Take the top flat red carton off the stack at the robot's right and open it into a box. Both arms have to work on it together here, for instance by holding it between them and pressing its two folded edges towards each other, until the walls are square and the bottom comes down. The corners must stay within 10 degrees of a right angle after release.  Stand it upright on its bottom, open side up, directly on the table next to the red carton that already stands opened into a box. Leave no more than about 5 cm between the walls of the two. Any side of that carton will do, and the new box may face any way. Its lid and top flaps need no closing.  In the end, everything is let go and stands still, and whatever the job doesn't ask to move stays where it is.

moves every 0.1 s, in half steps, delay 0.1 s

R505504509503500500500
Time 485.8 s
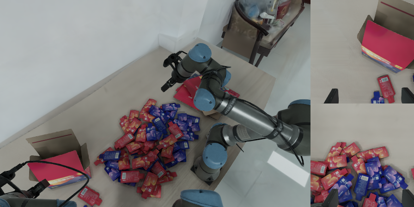C551 R515675419464588531567500575088 L391673286464587533568500573088

R523520530507502499500
R552540564516506496500
R587560594523510492500
R622574610527512488500
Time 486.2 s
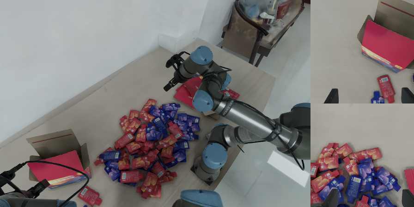C551 R521680426467587537568495573088 L391673286464587533568500573088

R659588611530514483500
R693596601533518477500
R722600580534520471500
R739600551529522467500
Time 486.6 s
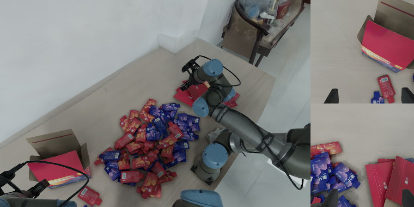C551 R551696445481580556573473563088 L391673286464587533568500573088

R743596517524522464500
R733588485520522462500
R709576460514520465500
R674562446510518469500
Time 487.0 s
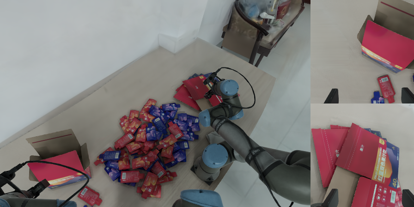C551 R594714448507572569571448547088 L391673286464587533568500573088

R630546449505514476500
R579528464502510485500
R534512484502504493500
R509502495
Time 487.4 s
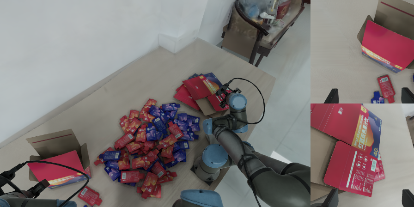C551 R616721440523568570567437540088 L391673286464587533568500573088

hold
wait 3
R500502503
R500506508497496500500
R502512517497490497500
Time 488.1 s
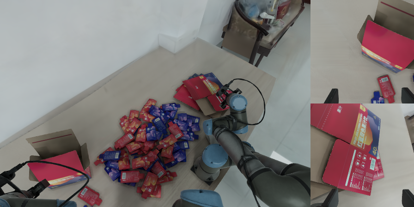C551 R617722440523568570566437540088 L391673286464587533568500573088

R505518526496484496500
R510526534497478494500
R514534539497474491500
R523540542499470490500
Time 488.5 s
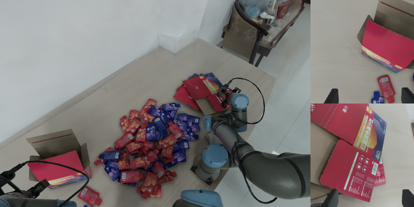C551 R618726445517569571560436548088 L391673286464587533568500573088

R530544541502468487500
R540548537506466486500
R547554530509464483500
R553556519512464481500
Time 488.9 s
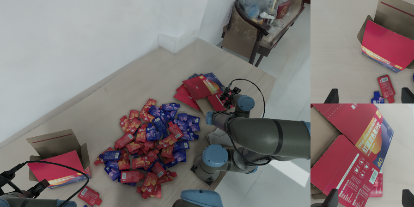C551 R624734452507566575543430557088 L391673286464587533568500573088

R556558508514466476500
R554556496515468475500
R551554488515472475500
R546548479516474476500
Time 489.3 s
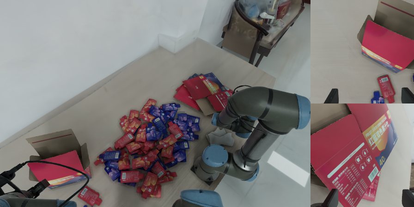C551 R634744452500559581520421558088 L391673286464587533568500573088

R539544474515478478500
R531536474512482481500
R522526480510488485500
R512516486507492490500
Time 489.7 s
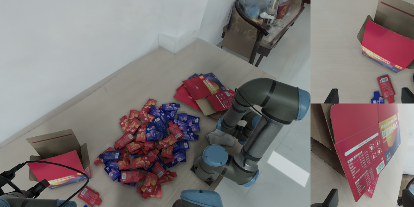C551 R640752448496552585501415552088 L391673286464587533568500573088

R506506495504496496500
hold
hold
hold
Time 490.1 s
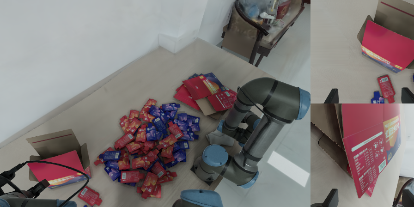C551 R641753447495550587497413550088 L391673286464587533568500573088

hold
R500512506500500500460
R501522510500498500460
R501530516500498500460
R501520510500498500475
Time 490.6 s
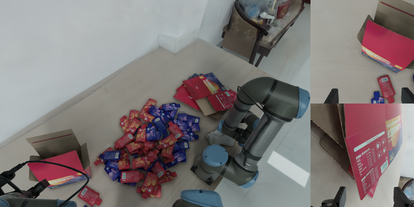C551 R642756448495550587497413550061 L391673286464587533568500573088

R501520510500498500491
R501522510
R501528516
R500520508
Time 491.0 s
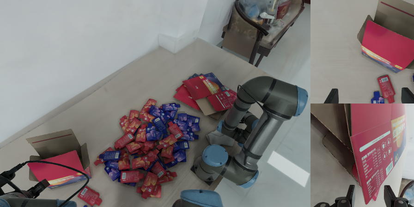C551 R642760450494550586497413550044 L391673286464587533568500573088

R500516514
R499516520
R499516520500498500500
R499510520
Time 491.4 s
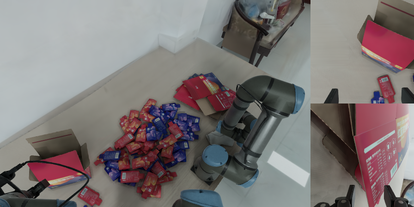C551 R642763453493550586496413550044 L391673286464587533568500573088

R498506521
R498506527
R499506525
R499504525
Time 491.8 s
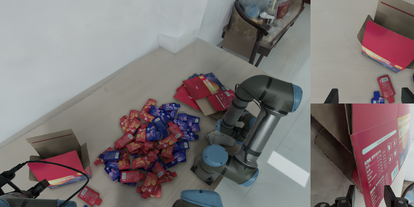C551 R641764457493550586496413550044 L391673286464587533568500573088

R496504525
R496500525
R496498525
R499484520506500500500
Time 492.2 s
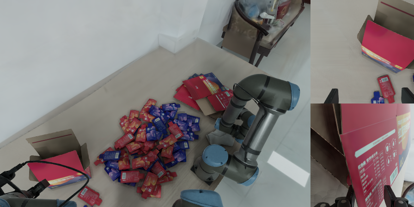C551 R641765461493550586496413550044 L391673286464587533568500573088

R500474511508500500500
R500464506511500500500
R500478503508500500500
R500476506508500500500
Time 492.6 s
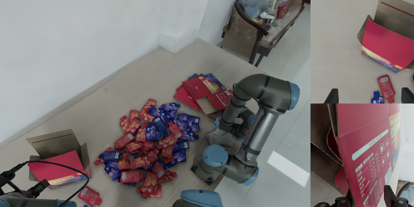C551 R641760463493546589496411545044 L391673286464587533568500573088

R500474506508500500500
R498466507510500502500
R500476503508500500500
R501476504508500500500
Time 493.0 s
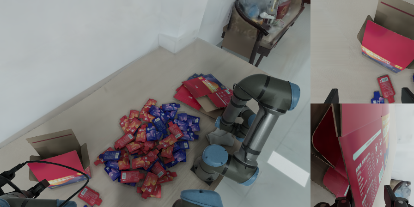C551 R641756464492541591497409541044 L391673286464587533568500573088

R501472504508500500500
R498466507511500500500
R498476504508500500500
R500476506508500500500
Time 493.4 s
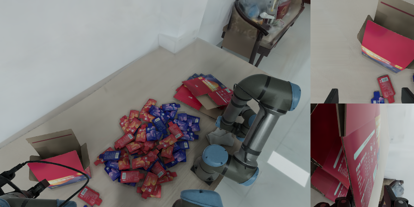C551 R641751465492535593497407535044 L391673286464587533568500573088

R500474506508500503500
R500466506510500502500
R500476503508500500500
R500488503
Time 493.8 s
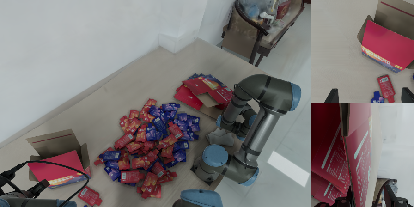C551 R641747466492531595498405530044 L391673286464587533568500573088

hold
hold
hold
hold
R500500500500500500460
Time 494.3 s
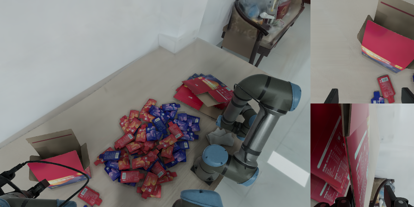C551 R641746466492529595497404529044 L391673286464587533568500573088

R500500500500500500460
R500500500500500500460
R500500500500500500475
R500500500500500500491
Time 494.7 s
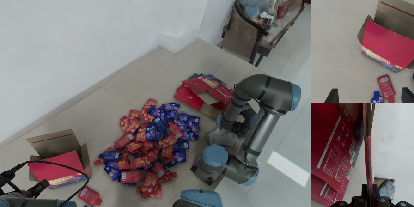C551 R641746466492529595497404529008 L391673286464587533568500573088

R500500500500500500493
R500500500500500500493
R500500500500500500493
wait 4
R500488500501500501493
R500476503504500502493
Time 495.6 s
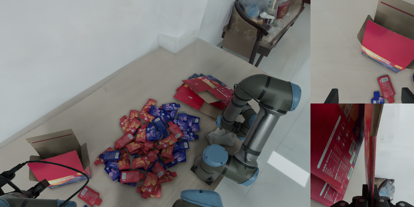C551 R641746466492529595497404529008 L391673286464587533568500573088

R500464503507500502493
R500464503508500500493
R500468500507500499493
R500470503507500499493
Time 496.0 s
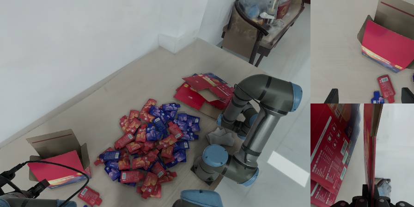C551 R640740467492526596498403525008 L391673286464587533568500573088

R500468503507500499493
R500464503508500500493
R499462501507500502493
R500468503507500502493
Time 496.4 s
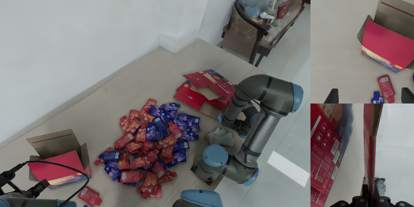C551 R640735467492521597498402521008 L391673286464587533568500573088

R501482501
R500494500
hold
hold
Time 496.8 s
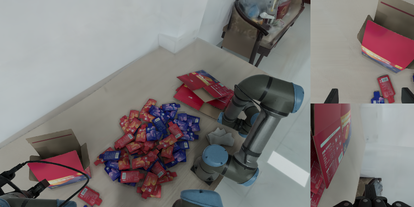C551 R640732468492519598499402519001 L391673286464587533568500573088

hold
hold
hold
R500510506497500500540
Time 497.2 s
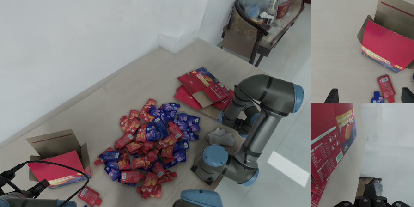C551 R640732468492519598499402519001 L391673286464587533568500573088

R497520511494498500540
R497530517492496500540
R497530517490496498540
R498522513493498498540
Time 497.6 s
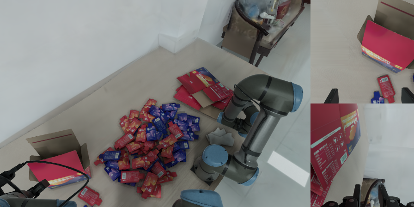C551 R640736469491523597498403523035 L391673286464587533568500573088

R497520511494498497540
R497522514496498498533
R497530517493496498520
R497530517492498500507
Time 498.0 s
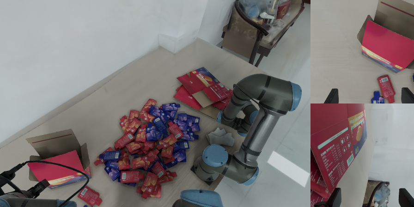C551 R639740472490526596497404526084 L391673286464587533568500573088

R498522513494498500500
R497520511494498500500
R498520513494498500500
R495522513493498498500
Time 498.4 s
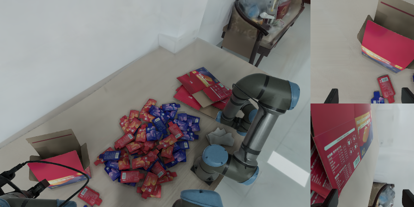C551 R639744474488530595496405530088 L391673286464587533568500573088

R498520513494498500500
R498518510496498498500
R498516510496498498500
R498512507
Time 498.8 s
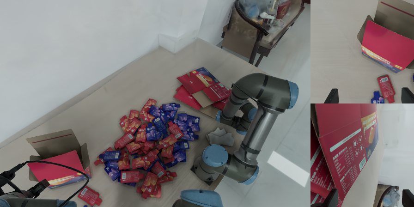C551 R638748476487534593495406533088 L391673286464587533568500573088

R498512507497498500500
R498512507
R498512507497498500500
R498510507
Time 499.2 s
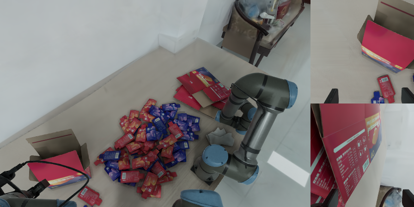C551 R638750477486535593495406535088 L391673286464587533568500573088

R500508506496498498500
R500508506
R500506506
R498504504
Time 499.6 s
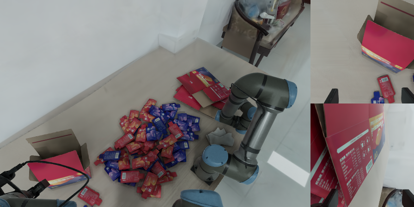C551 R638752478486537592494407537088 L391673286464587533568500573088

R498504504497500500500
R498506504
R498506504
R500504503
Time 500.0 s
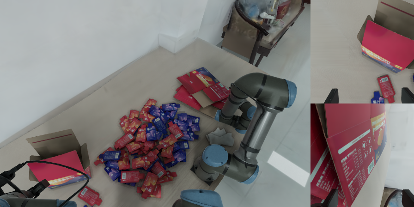C551 R638753479486538591494408538088 L391673286464587533568500573088

R500504503
R501504504497498500500
R500504503
R498504504
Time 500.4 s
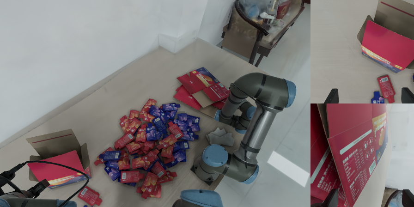C551 R638754479485539591494408539088 L391673286464587533568500573088

R500502503
R498504504
R500504503
R500504503
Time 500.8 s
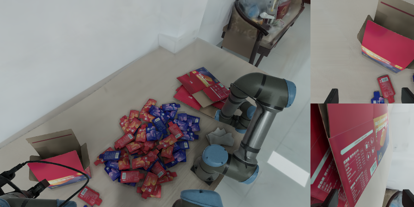C551 R637754480485540591494408539088 L391673286464587533568500573088

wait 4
R500500503
R500502503
R500502506
R500502506
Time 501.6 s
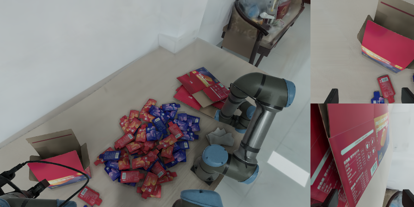C551 R637755480485540591494408539088 L391673286464587533568500573088

R500502506
R498504504
R498504504
R498500504
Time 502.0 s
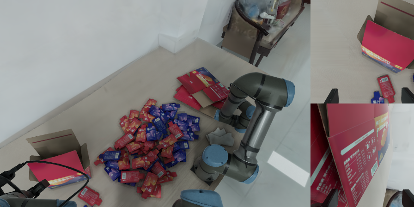C551 R637755481485540591494408539088 L391673286464587533568500573088

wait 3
R500500503
hold
R500502506
R498504504
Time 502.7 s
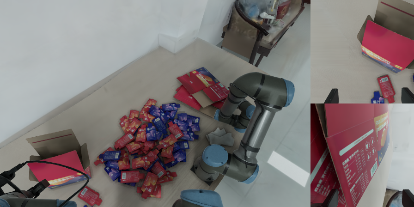C551 R637755482485539591494408539088 L391673286464587533568500573088

R498504507
R498504504
R500504506
R498504504
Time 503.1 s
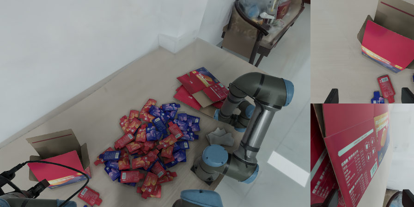C551 R637756483485539591494408539088 L391673286464587533568500573088

R500502506
hold
hold
hold
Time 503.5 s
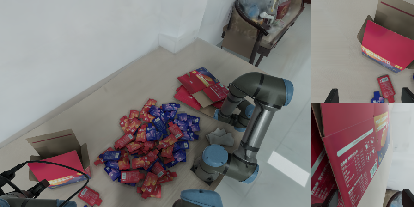C551 R637756484485539591494408539088 L391673286464587533568500573088

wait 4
R499502501
R500502503
R498502504
R500502506
R498502504
hold
hold
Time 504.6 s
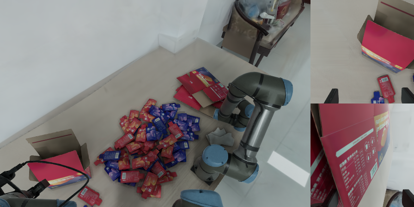C551 R637756484485539591494408539088 L391673286464587533568500573088

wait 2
R500504503
R500504506
R498504507
R498506507
R497506506
